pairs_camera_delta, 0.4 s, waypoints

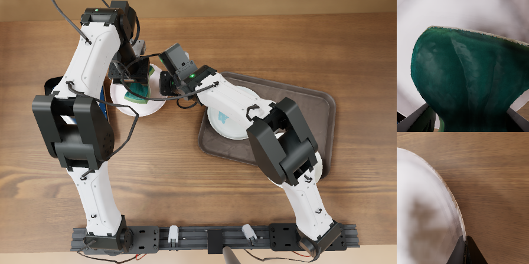R -93 -148 810, -41 -14 90, 91 -1 41, 3. L -179 -142 758, 4 34 94, 100 1 -4, 50. Camera 790, -1 -30 -95

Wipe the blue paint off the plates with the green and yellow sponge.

R: position x=+11 y=+21 z=+34 rotation rx=-3.1 ry=+3.0 rz=-0.9 grip=-3 | L: position x=-1 y=-4 z=-11 rotation rx=+1.6 ry=-1.5 rz=-1.0 grip=-6
